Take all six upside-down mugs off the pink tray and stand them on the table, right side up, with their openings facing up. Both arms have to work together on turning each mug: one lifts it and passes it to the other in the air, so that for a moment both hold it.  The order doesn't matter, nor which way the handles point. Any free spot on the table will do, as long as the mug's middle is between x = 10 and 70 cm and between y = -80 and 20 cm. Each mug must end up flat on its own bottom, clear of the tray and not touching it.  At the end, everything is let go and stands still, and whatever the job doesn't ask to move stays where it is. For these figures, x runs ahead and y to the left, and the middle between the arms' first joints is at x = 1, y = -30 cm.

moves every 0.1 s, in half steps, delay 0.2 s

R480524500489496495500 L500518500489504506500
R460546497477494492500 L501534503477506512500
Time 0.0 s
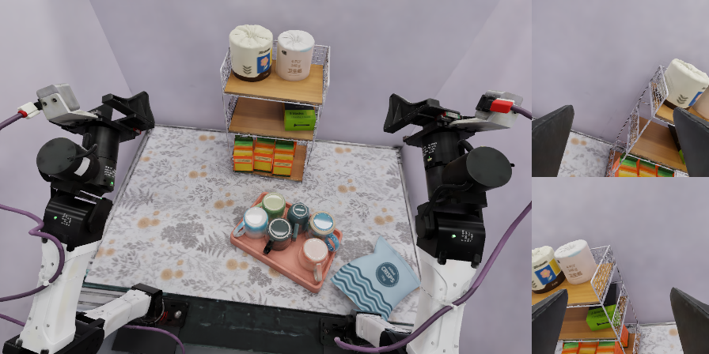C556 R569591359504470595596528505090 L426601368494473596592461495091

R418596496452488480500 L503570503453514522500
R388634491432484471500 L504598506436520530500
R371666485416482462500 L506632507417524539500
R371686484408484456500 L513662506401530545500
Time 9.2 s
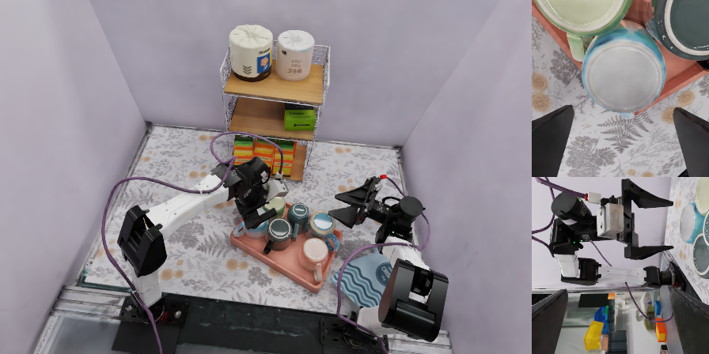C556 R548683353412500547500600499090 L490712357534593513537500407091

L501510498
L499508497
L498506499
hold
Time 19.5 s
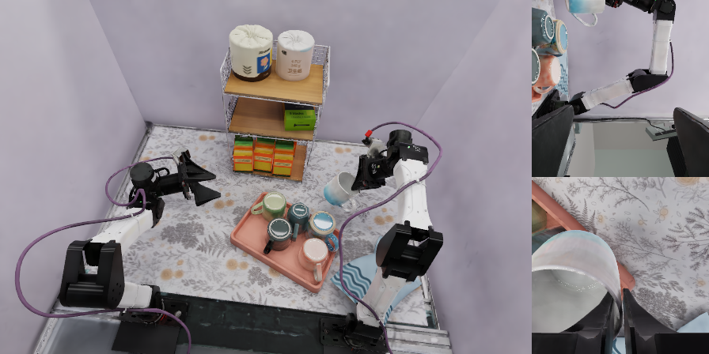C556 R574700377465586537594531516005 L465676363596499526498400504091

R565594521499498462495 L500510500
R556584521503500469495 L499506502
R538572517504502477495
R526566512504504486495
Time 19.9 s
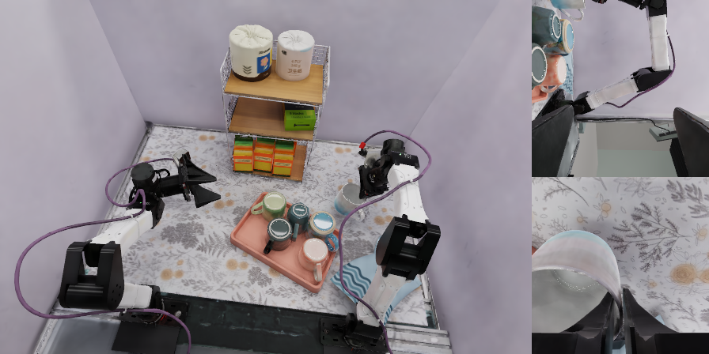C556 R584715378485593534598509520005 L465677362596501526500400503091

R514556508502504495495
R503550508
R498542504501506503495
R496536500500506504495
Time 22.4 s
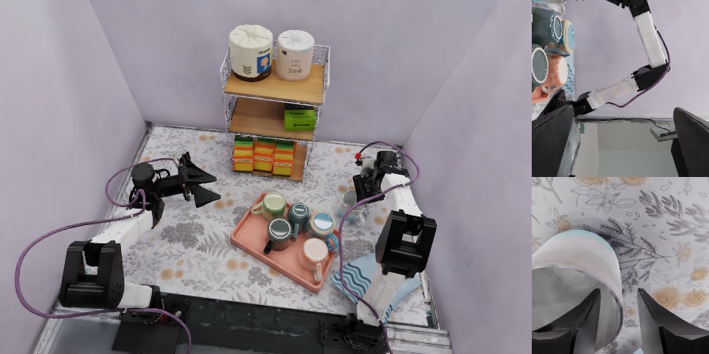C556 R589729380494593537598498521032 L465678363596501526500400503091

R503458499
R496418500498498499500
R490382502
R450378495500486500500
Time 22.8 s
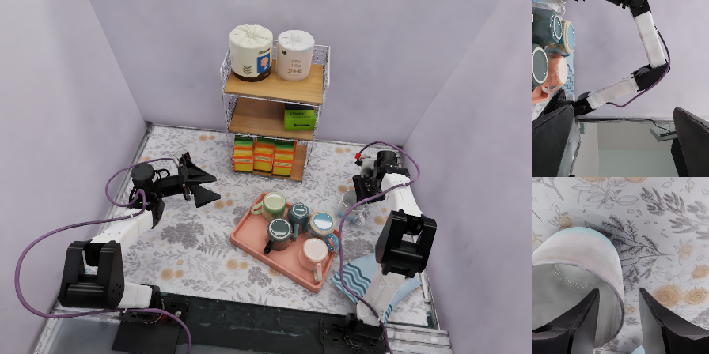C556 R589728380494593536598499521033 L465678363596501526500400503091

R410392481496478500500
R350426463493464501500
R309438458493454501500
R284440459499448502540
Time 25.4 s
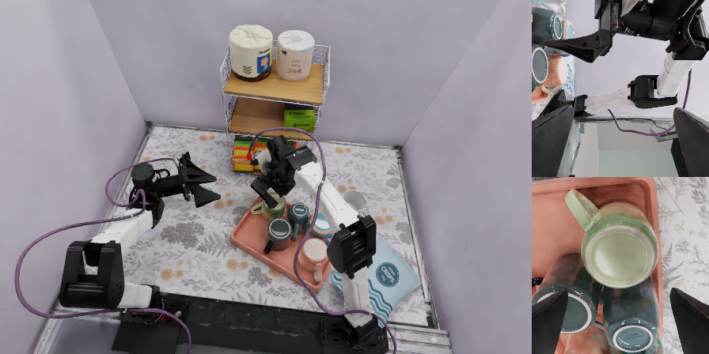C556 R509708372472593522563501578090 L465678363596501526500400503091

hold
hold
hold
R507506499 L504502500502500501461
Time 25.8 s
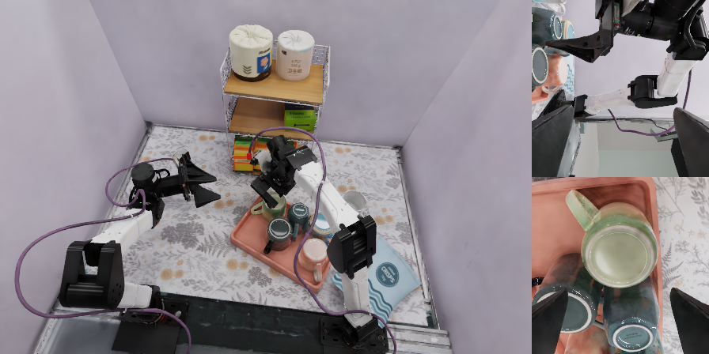C556 R509707372472593522563501578090 L465678363596501526500400503091

R513512495 L511506500502500501461
R513526495 L521512498500500500472
R511542494 L533518495
R507546499 L542524495
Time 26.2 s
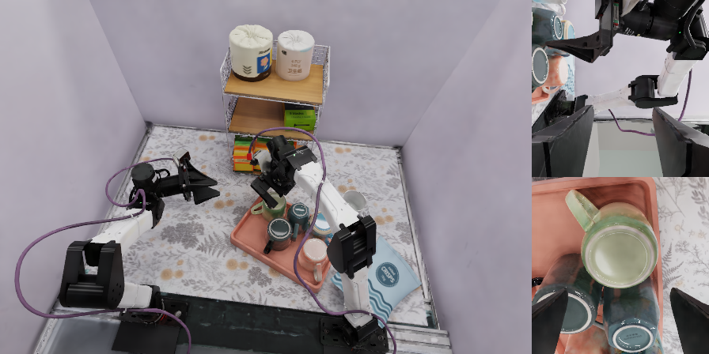C556 R509709372472594521563501578090 L465678363596501527500400502054

R505542504509500504500 L549524494
R497538512511500505500 L550524496
R493532516513500506500 L551522499504496500500
R484522526513500506500 L548522500504496500500
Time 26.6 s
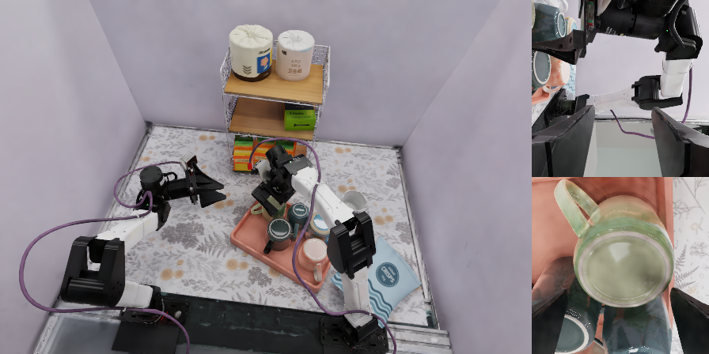C556 R511720370474595517563503577090 L471682362597501525500400504053

R480522526511500505500 L546520501506496501500
R479518521507500503500 L539518500507494499500
R483520519 L538516499507494499500
R487518514 L531512499507496499500
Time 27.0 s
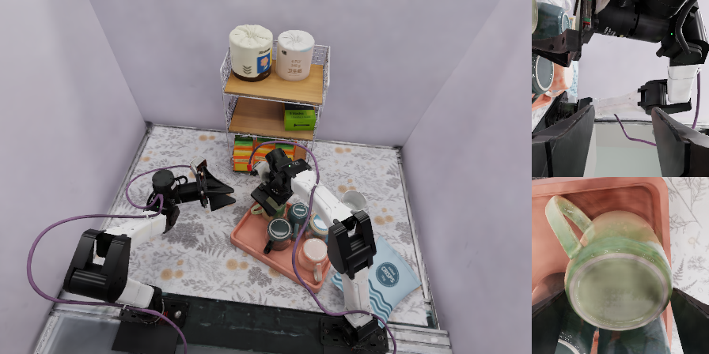C556 R509723373472594521563501578090 L477686361597502525501400505053

R488506512 L528506502507496499500
R489496510506500501500 L522502501507496499500
R489492510508500501500 L518500499507498499500
R492490507506500501478 L514498498507498499500
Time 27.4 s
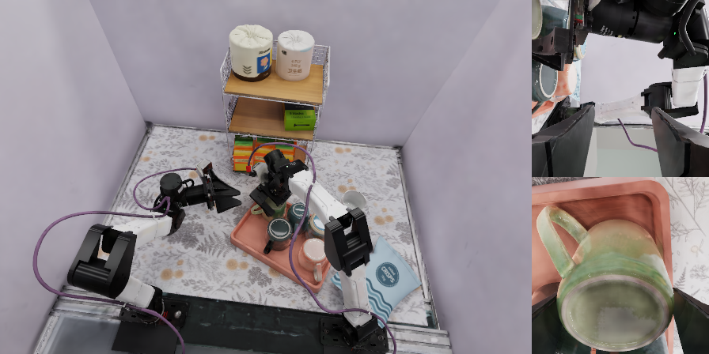C556 R508726374473594520564502577090 L481688361597502526501400505053

R495490506506500501478 L510498498
R498468504504500500483 L510498498
R501446503504500502483 L509498495
R501398503504500502483 L509498495
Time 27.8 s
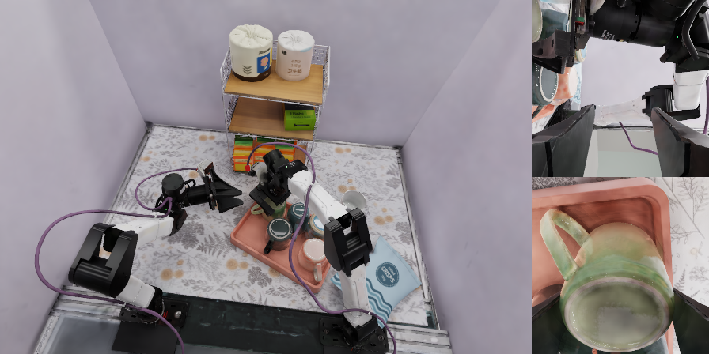C556 R508726374473594520563502577085 L482689361596502527501400504053

R501360503505500502490 L509498495
R503340497503502508490 L503498499
R511342485494506513490
R519384467483512523490
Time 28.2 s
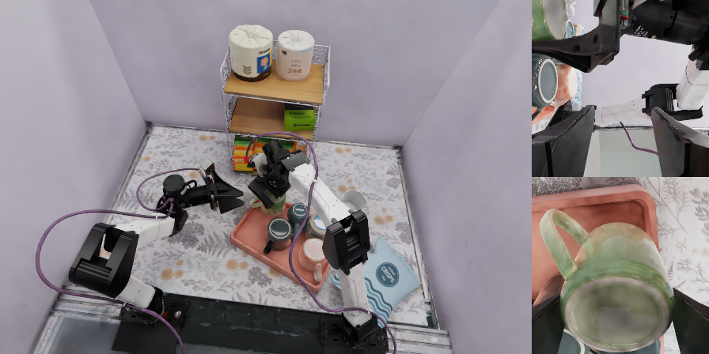C556 R506713377471593524563500577085 L483689361596501527501400503053

R524424456472518533490
R534464445461524544490
R527462449461530557490
R515440452469534574490
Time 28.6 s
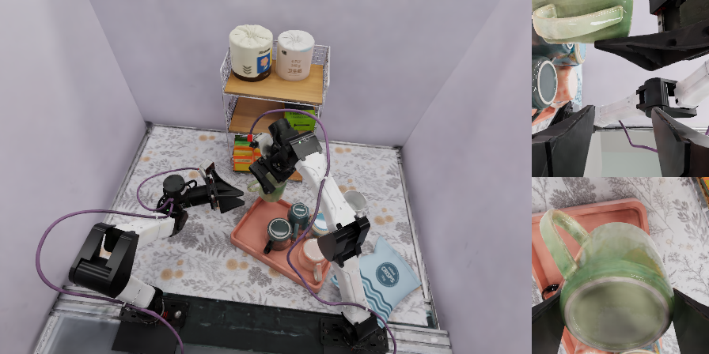C556 R506696377463590523567509574085 L483688361596501527501400502053

R500412461479538589490
R488398468488542600490
R484398473488544604490
R478404475485542607490
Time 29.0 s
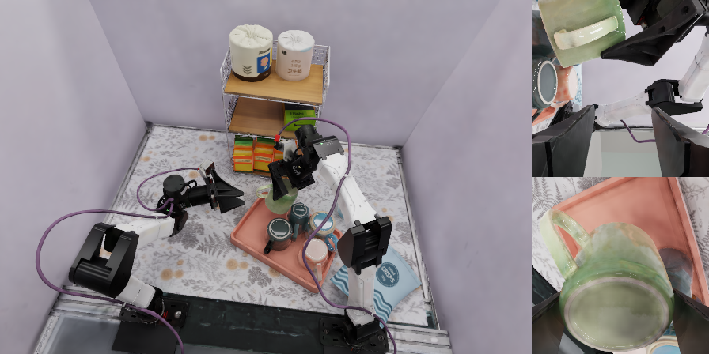C556 R514697369446583513575541552085 L483688361596501527501400502053

R478406477484540609490
R479404478486538608490
R483400475490538605490
R475392478495534599490
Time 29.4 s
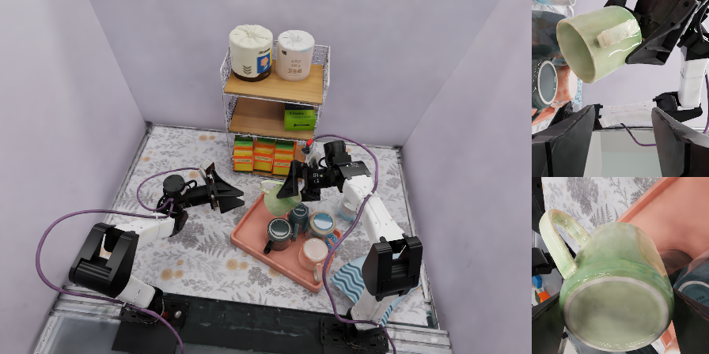C556 R515694363422558523562575522085 L483688361596501527501400502053

R466388478499530594490
R455392478501526586490
R450400475501524580490
R454406475505518566490
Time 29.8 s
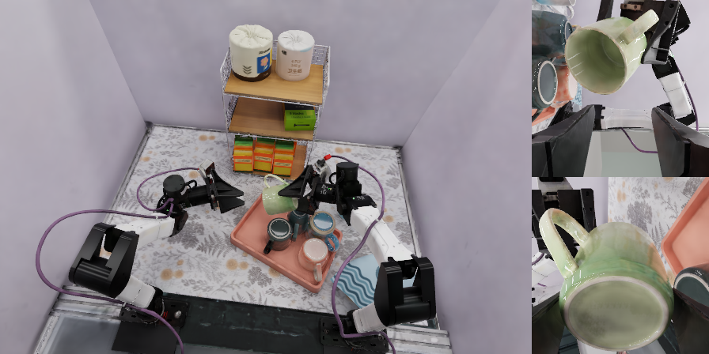C556 R513691361413532537535594500085 L483688361596501527501400502053

R463408479511516553490
R483408488520512538490
R500416496524510524490
R504428495526506516490
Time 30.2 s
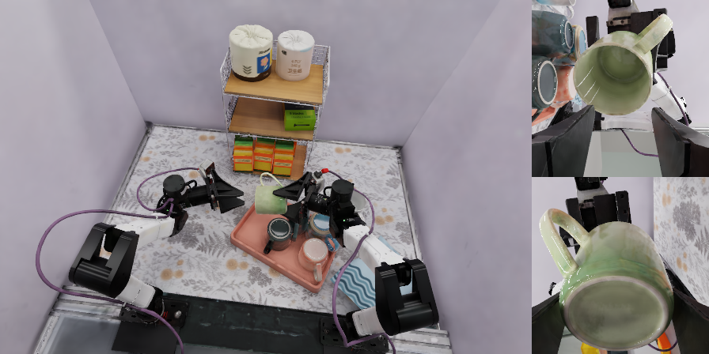C556 R506688358411514543510599488085 L483688361596501527501400502053

R506444492524504511490
R507454490522502510490
R505458489521502507490
R503462488519502506490
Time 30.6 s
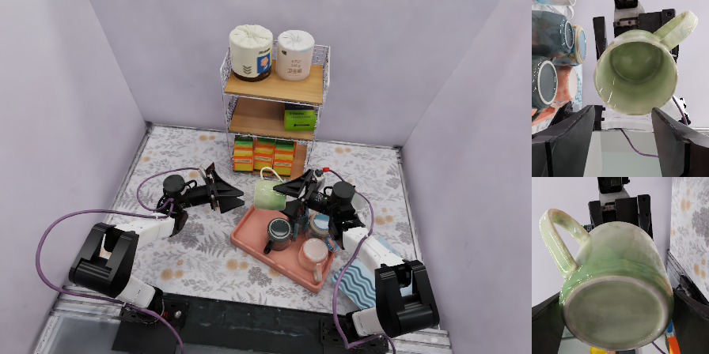C556 R506683359412508546504599490085 L483688361596501527501400502053

R501468492516502503490
R502480496512500503490
R501494503506502501490
R500506504
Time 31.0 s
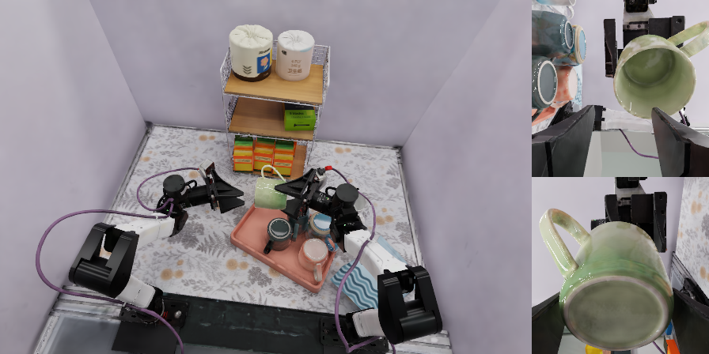C556 R506678357411502546501600497085 L483688361596501527501400502053

R500510504
R500512504
R500510504
R498510504
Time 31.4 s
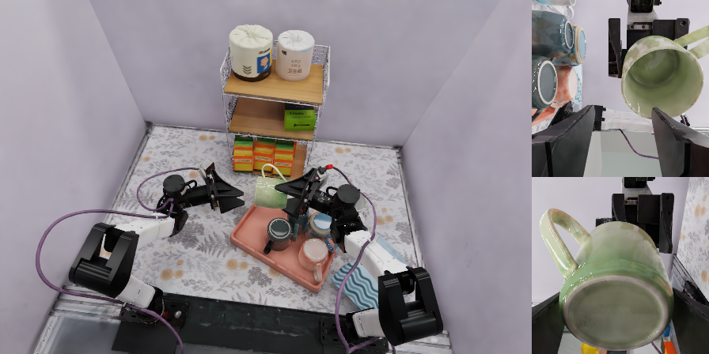C556 R506677357412500547500600500085 L483688361596501527501400502053

R500508504
R501508503
R501508503
R499508502
R497506501
R500506500
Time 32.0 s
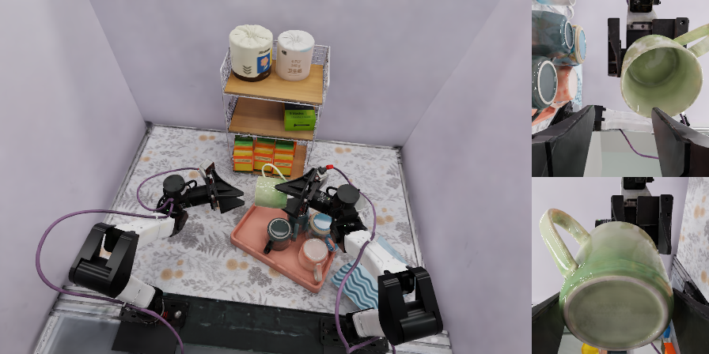C556 R506677357412500547500600500085 L483688361596501527501400502053

hold
hold
hold
L513500501
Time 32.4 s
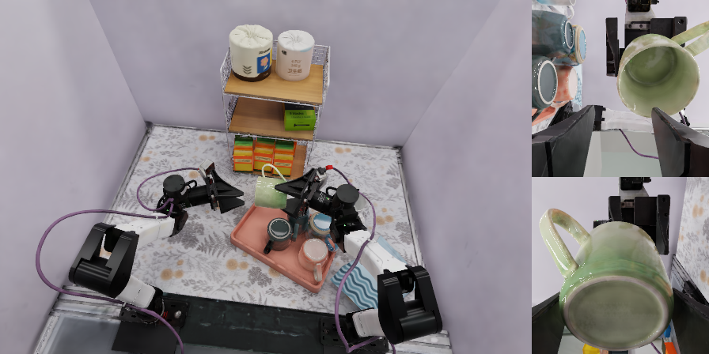C556 R506678358412501547500600499085 L483688361596501527501400502053

L523502502
L550504501
L573504502
L583498507
L579486514505494498500
L556478521506490496500
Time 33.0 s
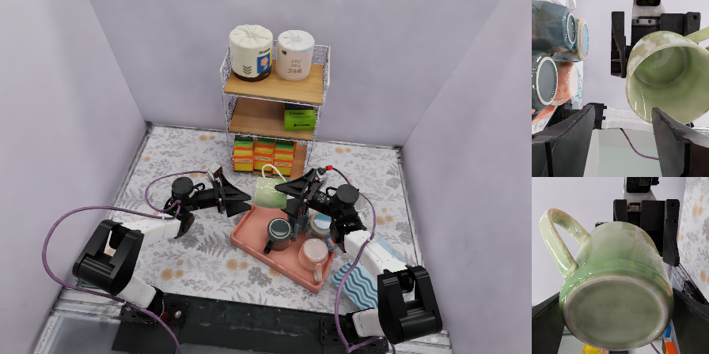C556 R506678358412501547500600498085 L491691358597503524502400505053

L537480521506490496500
L519482522506490496460
L511482520506492496460
L510480518506494496460
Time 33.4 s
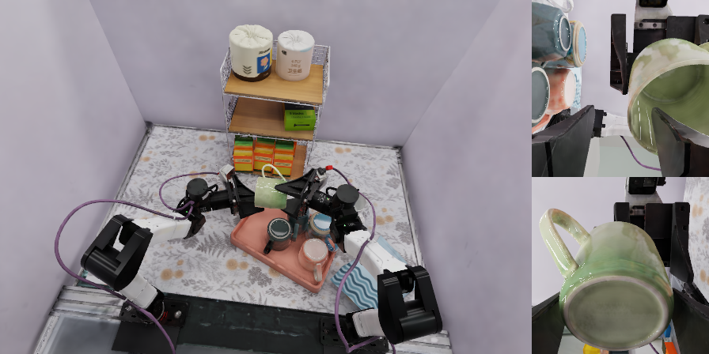C556 R506678358412501547501600498085 L499692357597503524502400504048

R500490500 L508486512505498498485
R499490502 L504488511505498498492
R499488502 L500488511505498498494
R498488499 L499488508505498498494
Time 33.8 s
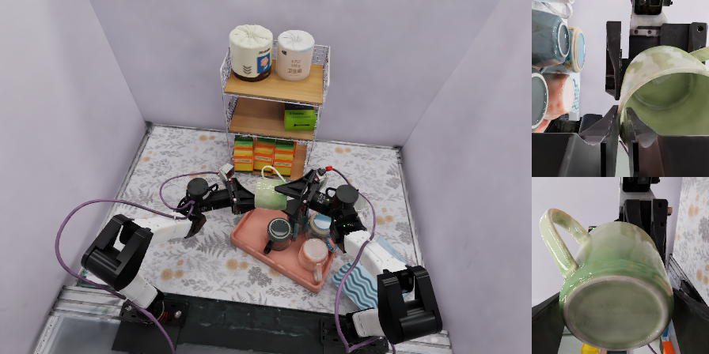C556 R507680357412502547502600499085 L499691359596503526502400505007

R500490500 L499488508505498498494
R500490500 L499490508
R500490500 L499488508
R500490500499498502514 L499488508505498498494
R499490502499498502506 L499488506
R509492500500498500505 L486492507506500501494
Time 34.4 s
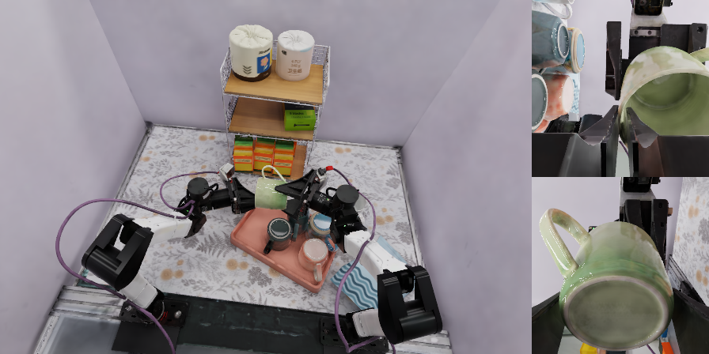C556 R507680358412502548502600499085 L499691359596503526502400505007

R516496498501498494500 L471494507505500504500
R534502493503496484500 L438500507507502514500
R555504490503496473500 L404506509505500522500
R572506486507496461500 L373512509507500534496
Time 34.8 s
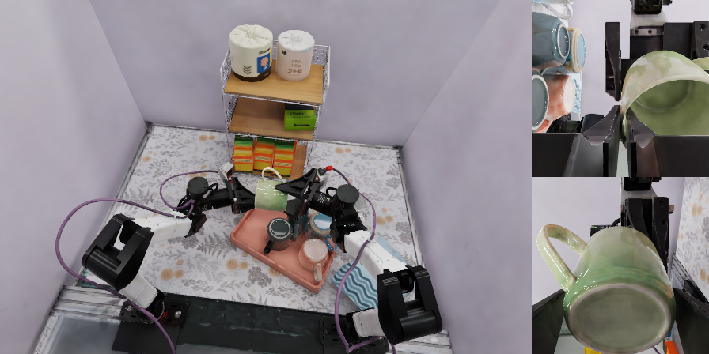C556 R507679357412502547501600497091 L498691359597503526503400503006

R579512481507494450500 L363518497506504540496
R570548470498488437500 L369516480509514548496
R566582466484486429500 L373512471510520551496
R558600458477486424500 L370514463510524555496
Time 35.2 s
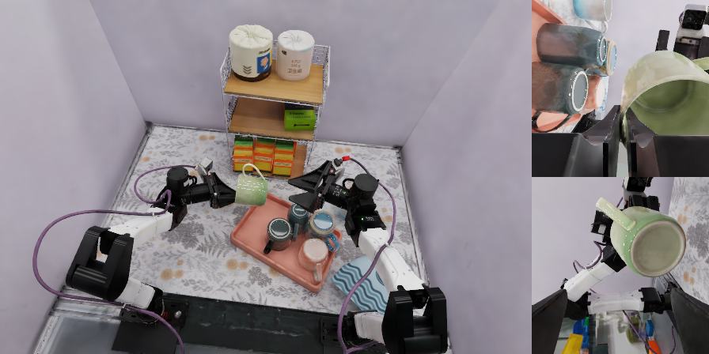C556 R517671358414509550514599507091 L480695366592520533520402503006

R558604454475484419500 L363524454506524560496
R561608453475486410500 L358532445502524563496
R566610451473486404500 L355538448499522565496
R569618444474488403500 L357546448496518568496
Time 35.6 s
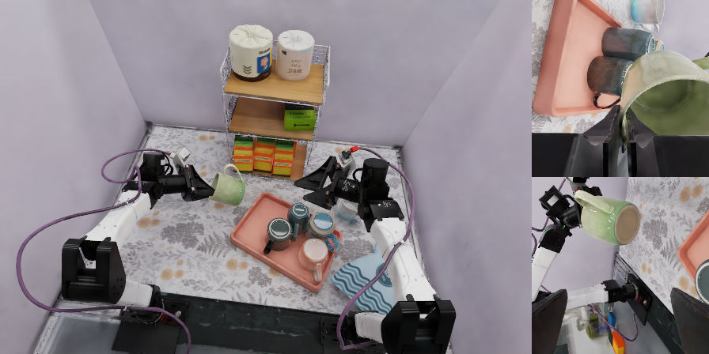C556 R524672358419532549541591509091 L459696369583544535548413494006

R568622436471486404500 L358546449494518567496
R565630433472486406500 L366538453496516566496
R566630437471484408500 L369532460497514565496
R569628444474486412500 L374530467501512562496
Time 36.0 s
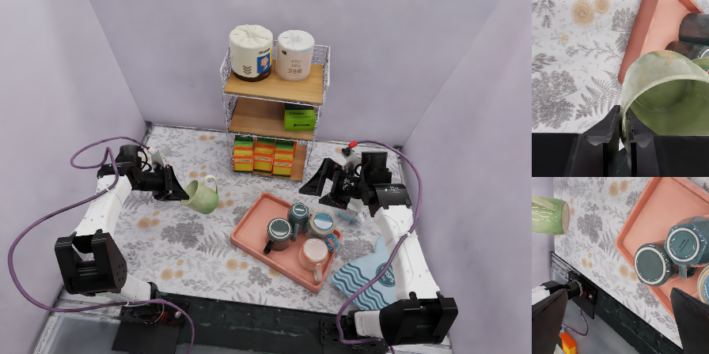C556 R532679356438561549573568507091 L435702368563570534577437489006

R571622449477486415500 L381532473500510559496
R568614452477486419500 L392544477501508555496
R567614449475488423500 L398554483501506551496
R561606447474488431500 L413568485502504545496
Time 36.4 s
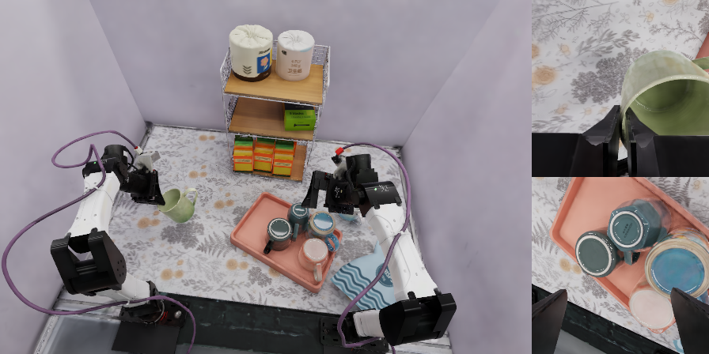C556 R537689354462580547592539508091 L415708366537587534593467484006

R559596448473488438500 L421576486503502541496
R554578452475490449500 L438570492507502534496
R547566455475490458500 L450560499510502526496
R539560456475490467500 L467544505512500517496
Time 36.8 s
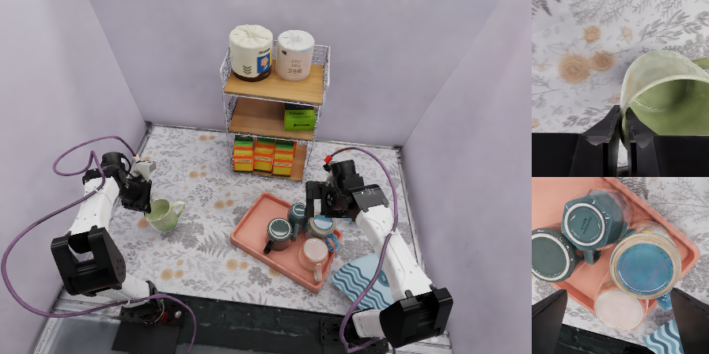C556 R542697352482587546598516508091 L402719364517594531598489481006

R531556455473490472500 L480532506511498509496
R527554455473488477500 L489522504510498502495
R524552456473488481500 L497516501507498499496
R522552455473488481500 L500516496
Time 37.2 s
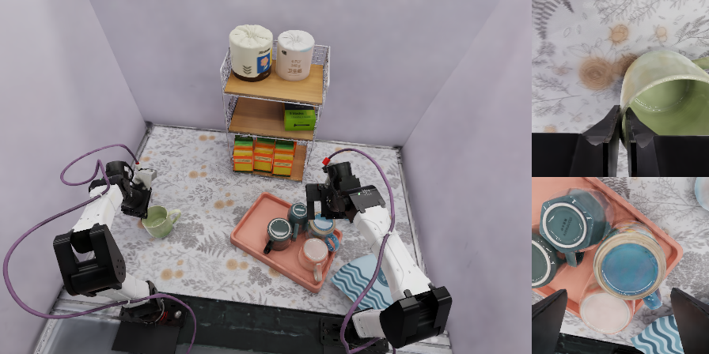C556 R544699352490588547599507507091 L397727364508594533598499479006

R520548456474490484500 L501516492
R516534465479492488500 L503516488
R509514475486496492500 L504516486
R505504485493498497500 L504516486
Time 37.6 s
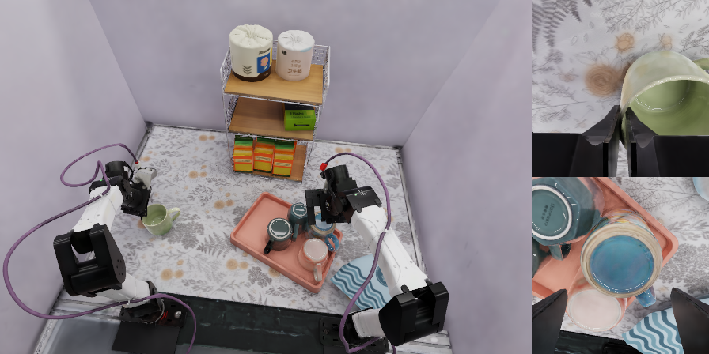C556 R546704349494591540599502511091 L397727366507593536598501479006

R501498492 L504516486
L504516486
R498496504 L504516486
R498496505 L504516486
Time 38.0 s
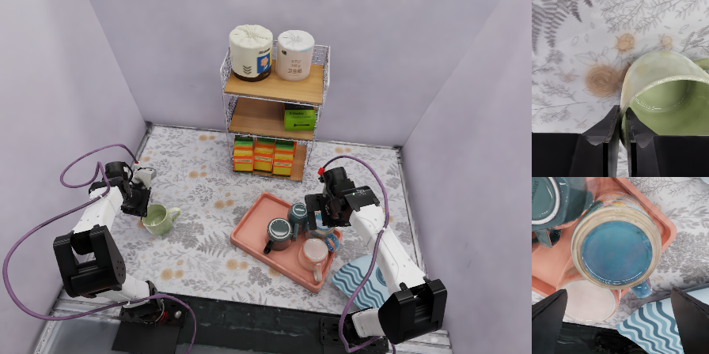C556 R547706346496594535599500513091 L397727366507593537598501479006

R498496505 L504516486
R498494505 L504516486
R498496505 L504516486
R498496505 L504516486
R498496505 L504516486
R498496505 L504516486
R498496505 L504516486
R498496505 L504516486
R498496505 L504516486
R496496505 L504516486
R497496503 L504516486
R497496503 L504516486
R499496502 L504516486
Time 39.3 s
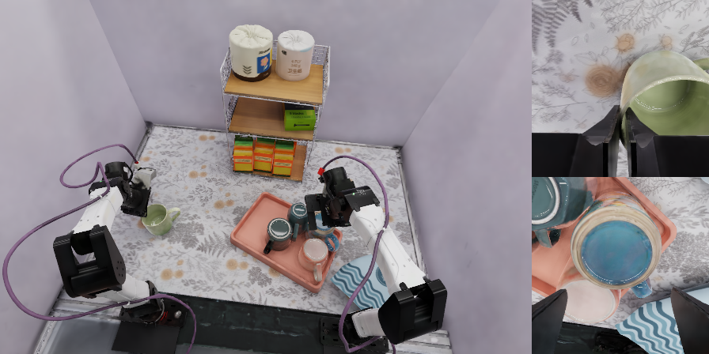C556 R547706346496594535599500513091 L397727365507593537598501479006

L504516486
L504516486
L504516486
L504516486
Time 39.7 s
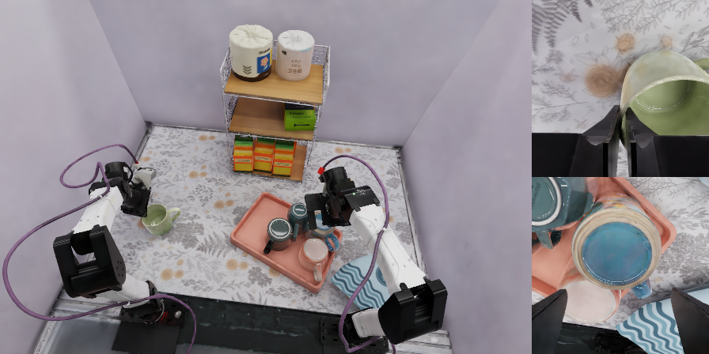C556 R547705346496593536599500513091 L397727365507593537598501479006

R500504500 L503510493499498497529
R500510500 L501502498500500500529
R500526500 L502502496498500499526
R501542498 L502502496
R500560500 L502496495
R502570501 L502492495
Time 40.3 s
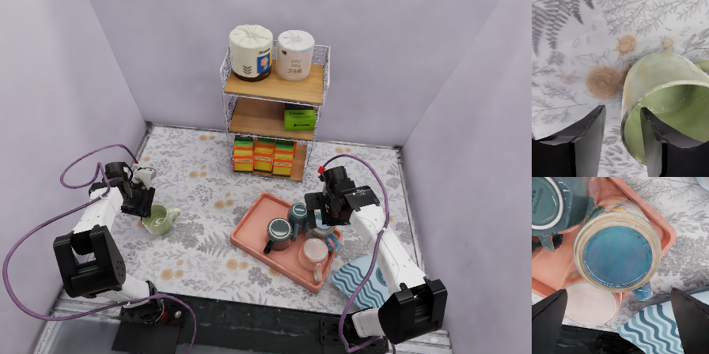C556 R547706347495593537599500512091 L396727366506592538598502479033

R500564515 L502478495
R499560526 L502464495
R497550527 L503450493
R498542523 L504444486
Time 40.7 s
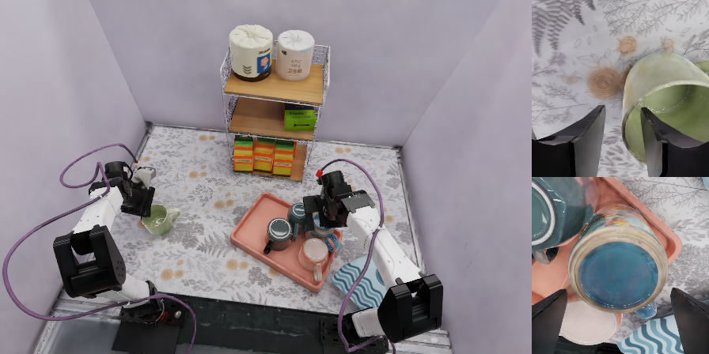C556 R546712349495593537599500512091 L396726366506592538598502479033

R501530512 L508438482494500495500
R504520506 L513436477492500494500
R504512500 L524432476492498488500
R505510498 L536434474491498481500
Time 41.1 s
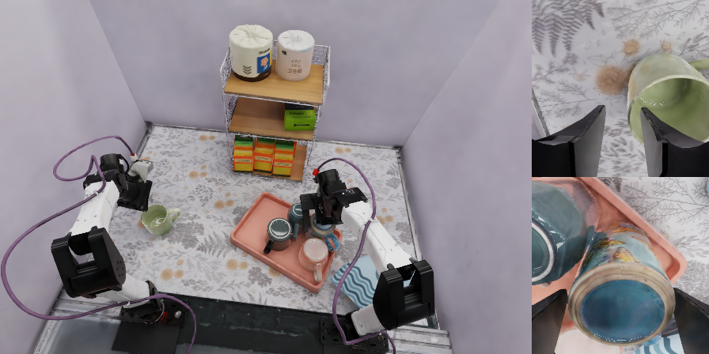C556 R545717353495593537599500512091 L396719368506592539598503479033

R506508496498498499476 L553440471489498471500
R505504494498498499476 L568446471488498464500
R504488491498498499482 L584458470486498454500
R505472489498498499482 L593470469482498448500
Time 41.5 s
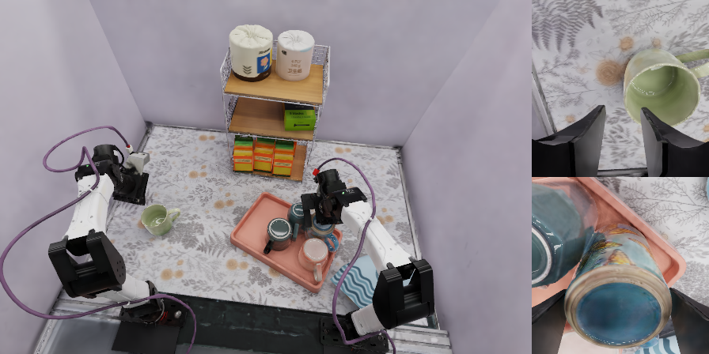C556 R546717353496593537599500512085 L397709369509591539598499479033

R505436489498498499482 L605478471481498441500
R504398491 L614480475480498436500
R503364493 L623476476480498432500
R504352491 L627468476480498427500
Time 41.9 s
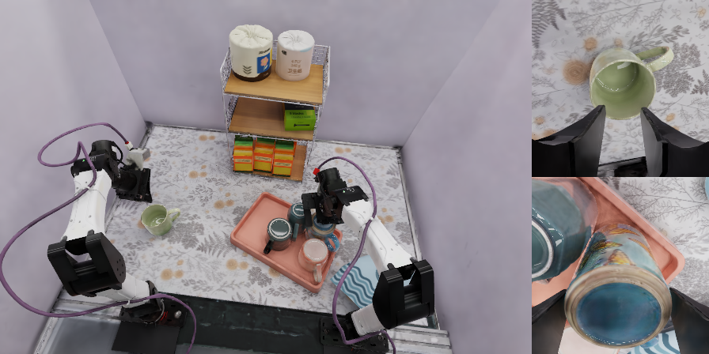C556 R546713353496593536599500512085 L406704367525589537596481481033

R505362485 L631464478482498424500
R505376478491498500490 L634462479481498421500
R499406473489500515490 L637462478479498420500
R489432471486502531490 L638466477478498418500
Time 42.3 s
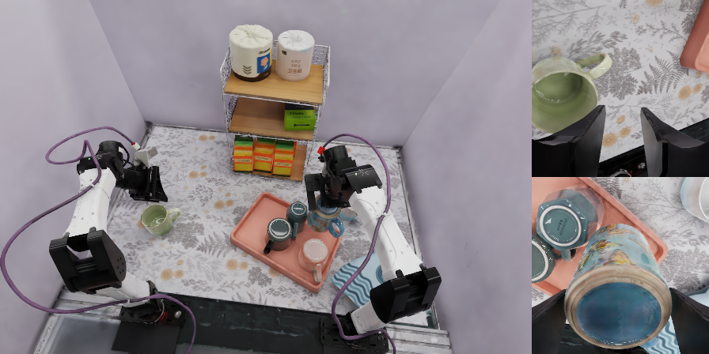C556 R545690356494591541599501512085 L420701366549581533587455483033

R475460473487504558490 L636462480480498418500
R456474480489506578490 L633456483482496419500
R432480491494508600490 L629446486485496421500
R412478495501508615490 L627438487489496423500
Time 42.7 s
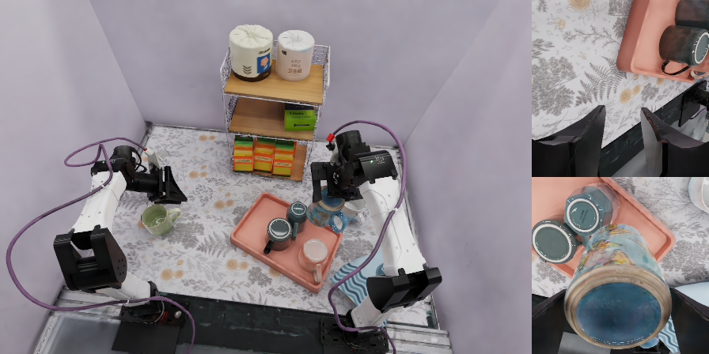C556 R544680355482591537598515509085 L437700365571564528569428489033

R395466499508508624490 L626432489492498424519
R387450508516508630490 L627432491493498427519
R386438514520508630490 L623432494494500431514
R389432518522506626490 L620430497496500437500
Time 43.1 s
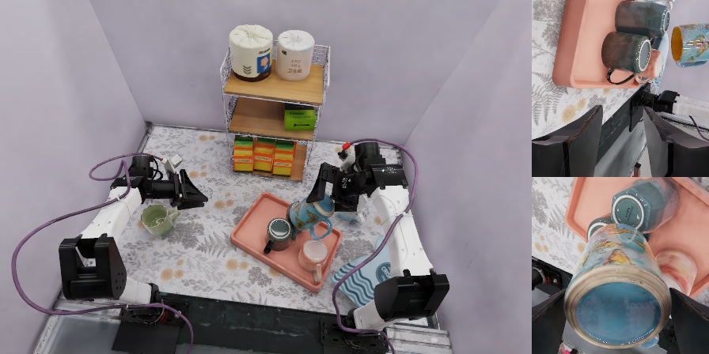C556 R537686354448578535582557496085 L455699363587542527544410497045

R400424518523502615490 L611428497498500442500
R409416516527500606490 L604432494500502447500
R420414508527498596490 L589442496499500453500
R424416494527494587490 L569456503498496462500
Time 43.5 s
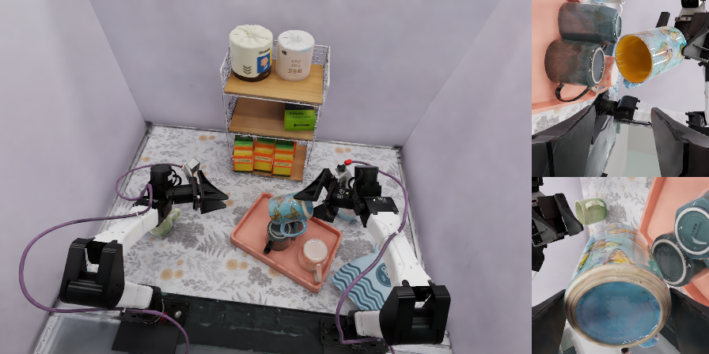C556 R526689357423547544546588487085 L472695361594520526521402501052

R435418484526492573490 L544464505499494473500
R447418481527492562490 L527468503500494480500
R463424481525490546490 L514478502499496487500
R477434483523490532490 L509492500497498492500
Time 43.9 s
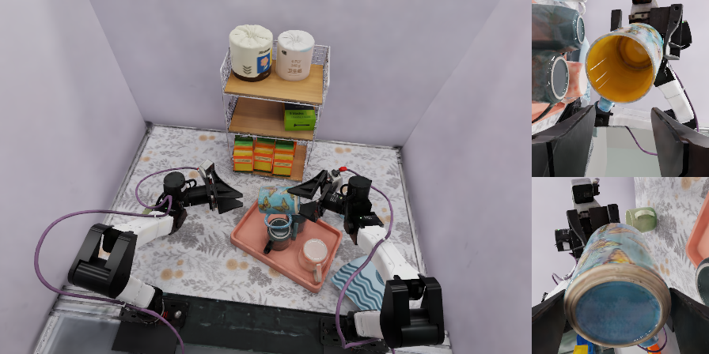C556 R518687359416521550518598488085 L483690361597505525505400501052

R489442486520492520490 L505502498495498498500
R492454483518494513490 L506506496494500499500
R492468483514494508490 L504508495
R494476484513494506490 L505508494
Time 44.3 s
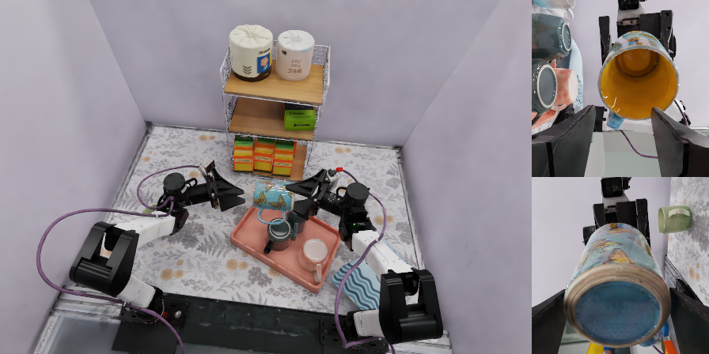C556 R515682359413506550504600493085 L484688362596501527501400500052

R494480484511494505490 L504508495
R496482489510496502490 L502506496
R499486493508498501490
R499490497506502501490
